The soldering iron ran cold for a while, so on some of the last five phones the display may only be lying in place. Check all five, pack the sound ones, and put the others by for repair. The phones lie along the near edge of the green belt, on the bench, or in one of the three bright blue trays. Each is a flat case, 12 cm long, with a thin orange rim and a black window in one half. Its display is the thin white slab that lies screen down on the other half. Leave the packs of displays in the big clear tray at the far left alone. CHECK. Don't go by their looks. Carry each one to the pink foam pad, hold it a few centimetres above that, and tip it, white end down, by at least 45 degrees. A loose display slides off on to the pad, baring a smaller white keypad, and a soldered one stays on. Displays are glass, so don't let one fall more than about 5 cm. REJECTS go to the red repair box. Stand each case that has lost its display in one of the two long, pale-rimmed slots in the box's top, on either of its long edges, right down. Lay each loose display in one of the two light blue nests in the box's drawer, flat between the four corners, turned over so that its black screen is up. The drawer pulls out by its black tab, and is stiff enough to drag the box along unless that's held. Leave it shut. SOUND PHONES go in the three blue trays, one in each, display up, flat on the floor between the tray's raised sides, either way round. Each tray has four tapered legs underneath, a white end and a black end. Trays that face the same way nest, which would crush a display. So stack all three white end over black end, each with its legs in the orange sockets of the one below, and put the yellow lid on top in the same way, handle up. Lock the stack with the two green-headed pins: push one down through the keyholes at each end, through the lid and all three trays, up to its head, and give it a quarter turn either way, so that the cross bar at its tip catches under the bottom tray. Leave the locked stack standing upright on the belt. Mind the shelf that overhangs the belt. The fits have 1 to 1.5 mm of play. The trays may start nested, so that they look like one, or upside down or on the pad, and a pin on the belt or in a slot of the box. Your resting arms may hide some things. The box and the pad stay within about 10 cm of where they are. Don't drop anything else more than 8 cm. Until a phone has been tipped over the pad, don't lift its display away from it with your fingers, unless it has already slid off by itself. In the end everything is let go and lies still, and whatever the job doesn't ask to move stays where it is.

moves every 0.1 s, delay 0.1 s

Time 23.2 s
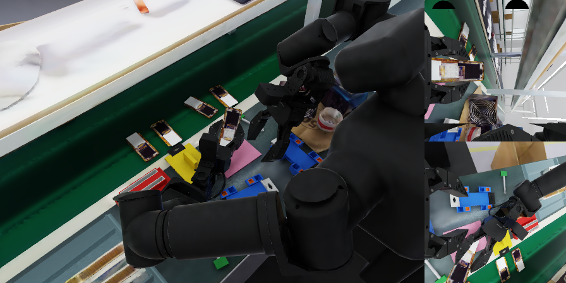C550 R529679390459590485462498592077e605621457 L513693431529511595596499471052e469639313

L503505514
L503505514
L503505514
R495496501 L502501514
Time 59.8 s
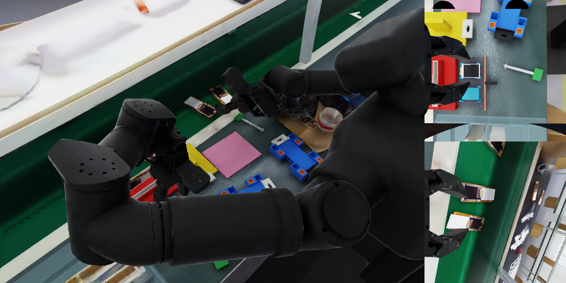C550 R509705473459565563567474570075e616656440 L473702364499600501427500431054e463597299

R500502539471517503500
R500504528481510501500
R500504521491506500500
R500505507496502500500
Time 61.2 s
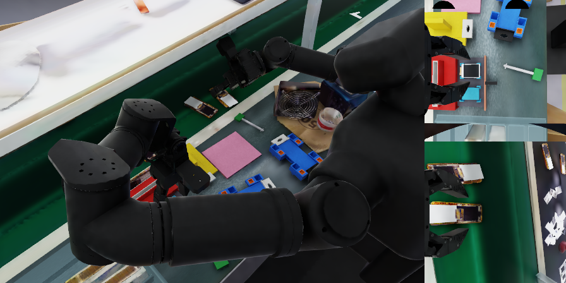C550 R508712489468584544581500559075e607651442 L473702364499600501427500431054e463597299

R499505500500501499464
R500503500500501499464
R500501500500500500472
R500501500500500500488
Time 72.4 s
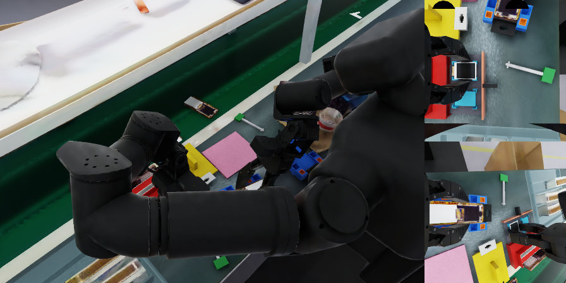C550 R522707372451584475454499589052e608652442 L472713365498600502427500432052e462601303

L499499500500500500493
L500499500500500500493
L500499500500500500493
L500500500500500500493
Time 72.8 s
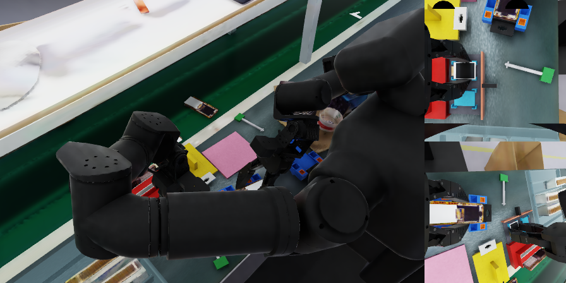C550 R522707372451584475454499589052e608652442 L473713365498600502427500432044e462601302

L500500500500500500493
L500500500500500500493
L500500500500500500495
L500500500500500500495
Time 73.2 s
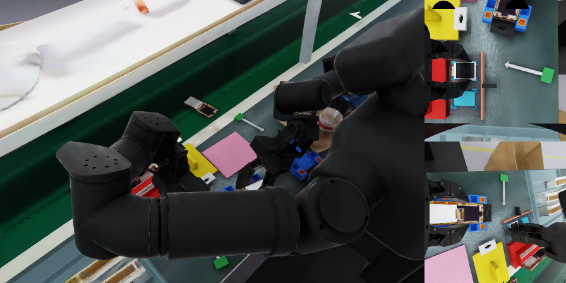C550 R522707372451584475454499589052e608652442 L473713365498600502427500432041e462601303

L498500502500500500506
L497500503
L498502502
L500504501
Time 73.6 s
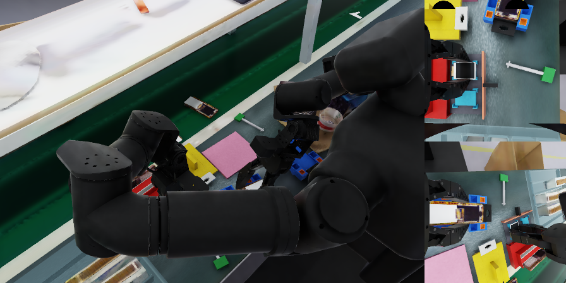C550 R522707372451584475454499589052e608652442 L472713365498600502427500431041e462601303

L500503501
L500502501
hold
hold
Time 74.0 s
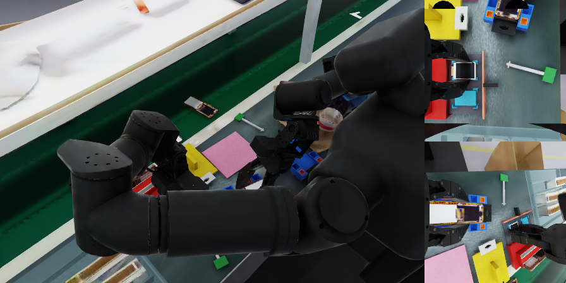C550 R522707372451584475454499589052e608652442 L472713365498600502427500432041e462601303

hold
hold
L501501500500499500500
L501501500500497500500
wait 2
L501501499
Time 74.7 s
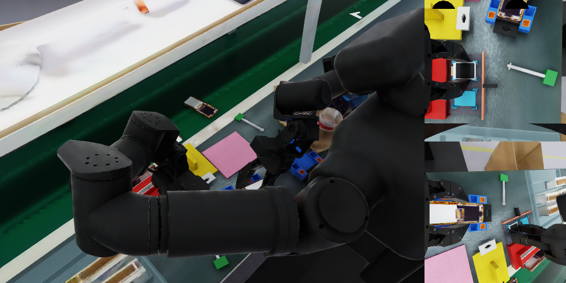C550 R522707372451584475454499589052e608652442 L472713366498600502429500430041e462601303

L501501499
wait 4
R500500500500500501519 L501501499500500500514
R500500500500500501519 L501501499500500500513
R500500499500500500516 L500500499500500500510
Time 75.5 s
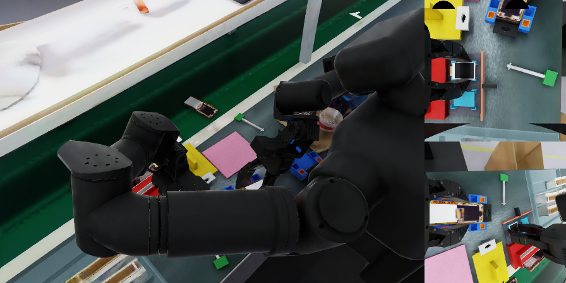C550 R522707372451584476454499589058e608653442 L472714365498600502429500430046e462601303

R498498499500500501507
R498498500
R499498500
hold
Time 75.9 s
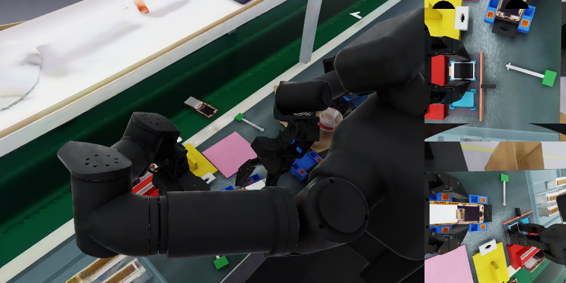C550 R522707372451583476454499589069e608653442 L472714365498600502429500430053e462601303

hold
R500496501 L500496500
R502492501 L500492500
R504482504 L501481501
R506474505 L501472501
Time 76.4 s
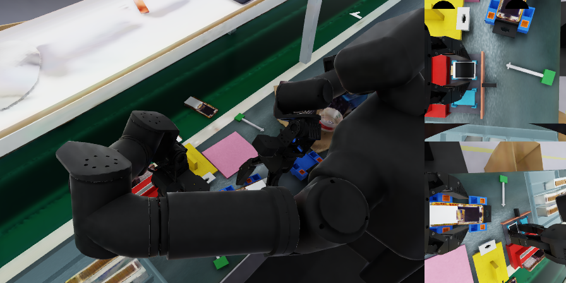C550 R523705372451583475454499589070e608652442 L472711365498600502429500430053e462600302

R512471512501506497500 L500474502
R519472518502511494500 L500481502
R522482522503522489500 L501490502
R524492524505532485500 L501496502
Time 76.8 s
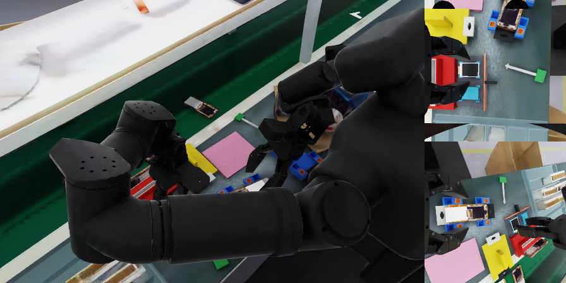C550 R529694377454587483466501594070e607647445 L472703365498600502429500430053e463597299

R529501521505534484500 L501499501
R529501519504532485500e482449524 L501499501
R533500526505532488500e481426531 L501499501
R535499536507534489500 L501499501
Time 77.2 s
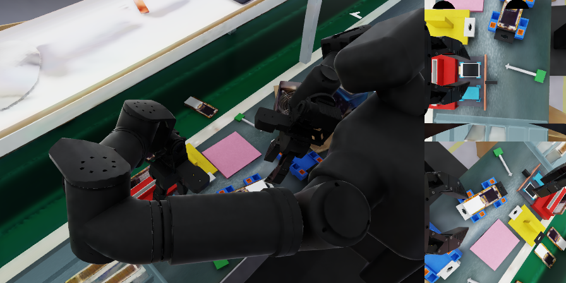C550 R540693385471596505514499599070e603637450 L472703365498600502429500430053e463597299

R546502542505539491500 L501499501
R550503545504541494500e514450514
R548506539498536499500e541473513
R541508534494531504500
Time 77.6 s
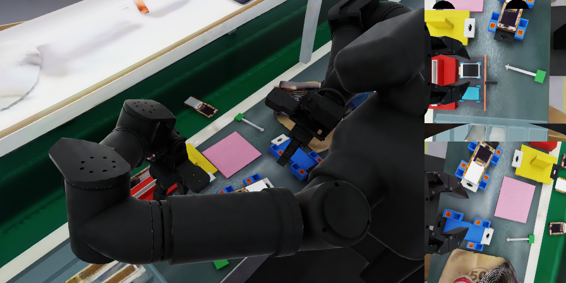C550 R557694400489597520564492576070e605616457 L472703365498600502429500430053e463597299

R529512522494520503500
R518514510496509501500
R507508503e508496500
R504503501e499494501
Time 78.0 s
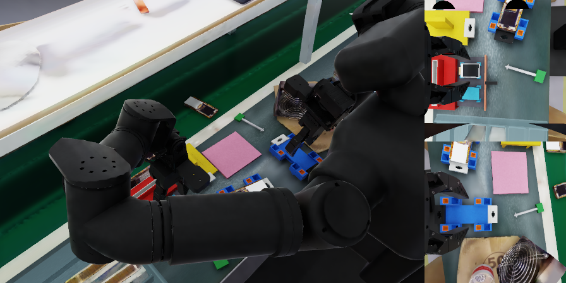C550 R566698408489598516581499559070e623615460 L472703365498600502429500430053e463597299

hold
hold
hold
hold
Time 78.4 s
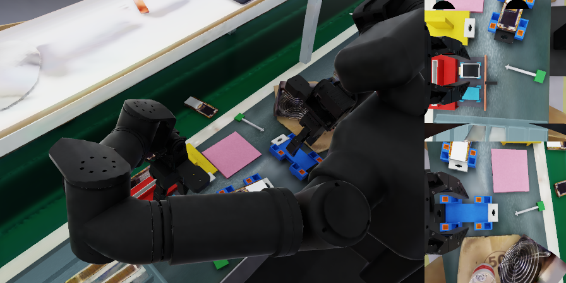C550 R566698408489598516581499559070e623614460 L472703365498600502429500430053e463597299

R500503500
R500505500
R500511501
R499516501e489500500
R500519501e487499500
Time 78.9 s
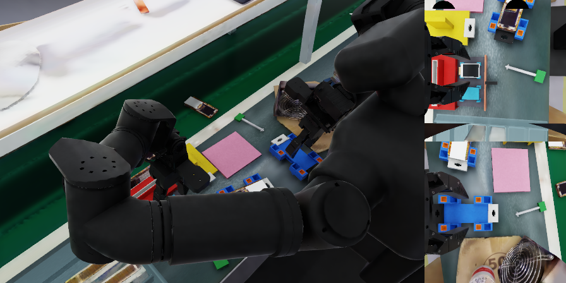C550 R566701408489598515581500559070e622614460 L472703365498600502429500430053e463597299

R500518503
R500513503
R501509501
R500504500501500500471
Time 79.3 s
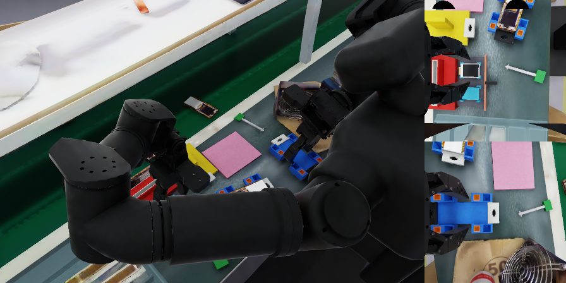C550 R566707409489598516581499559070e619615460 L472703365498600502429500430053e463597299

R500502500500500500471e495498500
R500501500500500500477
R500500501500500500488
R500500501500500500488
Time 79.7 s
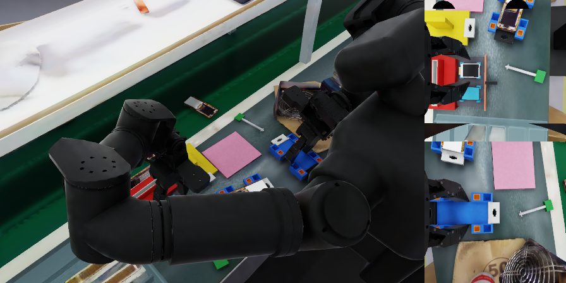C550 R566708409489598516581499559053e618615460 L472703365498600502429500430053e463597299

R500500501500500500488
hold
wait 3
R500498500
R500496500
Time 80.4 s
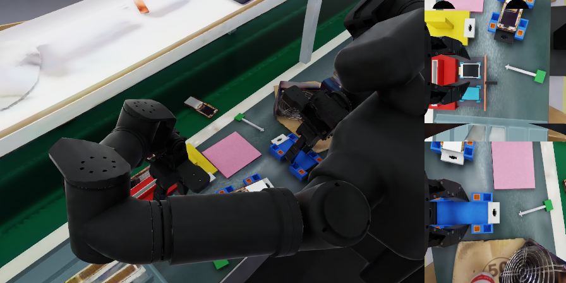C550 R566708409489598516581499559053e618614460 L472703365498600502429500430053e463597299

R500489500
R500484500e497486501
R490473494501496498490e481479501
R481465488501493496490
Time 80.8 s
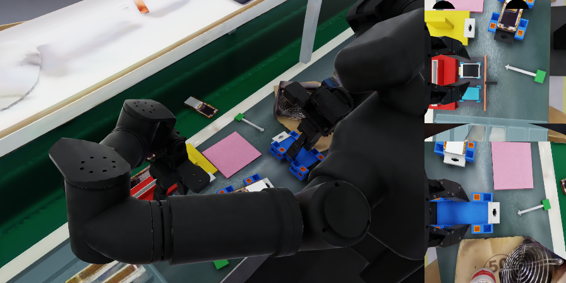C550 R567704409491598516581498559053e616610460 L472703365498600502429500430053e463597299

R463466479500479490490
R455473475499468484490
R442478473497463487490
R441484470494461490490e435483472
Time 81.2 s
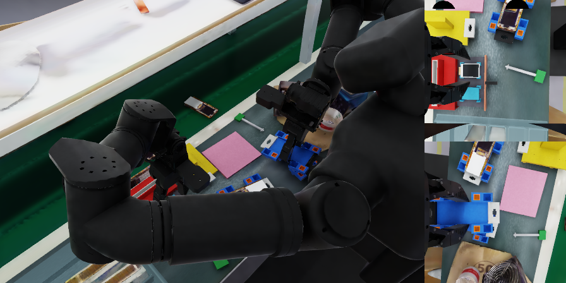C550 R556693400506599514555485582053e597601456 L472703365498600502429500430053e463597299

R443494469491461495490
R443500470490461500490
R451508474491461507490
R457513476491462512490
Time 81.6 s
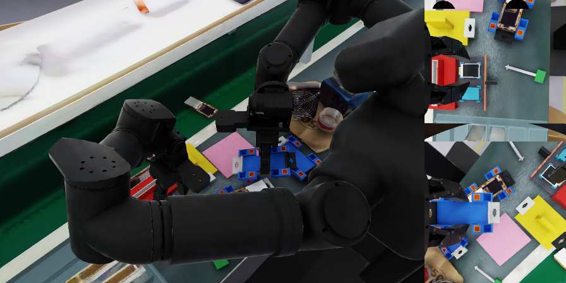C550 R534691387505600505499495600053e577600445 L472703365498600502429500430053e463597299

R470516482493468514490e498535498
R477516485494473516490e508541505
R489515487495484510490
R495512491498493505490
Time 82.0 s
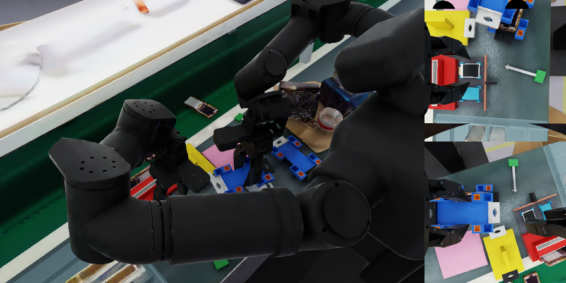C550 R521698382485599494458499591053e574610443 L472703365498600502429500430053e463597299

R497507495499497502490
R501503497
hold
hold
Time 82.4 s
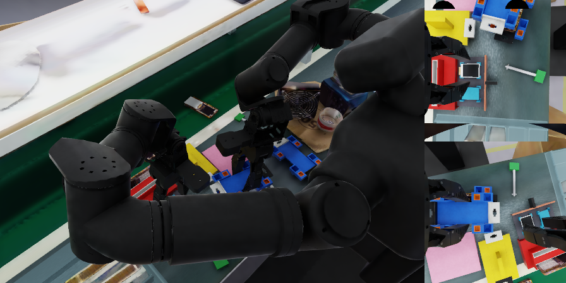C550 R520700380483598492454499589053e575614443 L472703365498600502429500430053e463597299

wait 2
R503500493
R506501488500501500490
R508503484
R509505484
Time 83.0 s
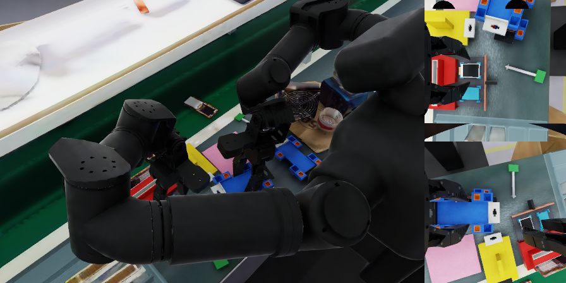C550 R521700377483598492455499589053e575614443 L472702365498600502429500430053e463597299

R507505488
R505505492
R502503497
R501502498e501507499
